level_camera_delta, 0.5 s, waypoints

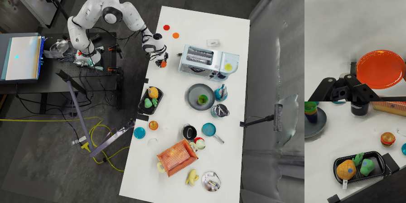R 99 1428 749, 17 97 -17, 72 0 70, 66. Camera 1438, 0 96 26, 100 0 0

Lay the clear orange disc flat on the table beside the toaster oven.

R498500499500500500466
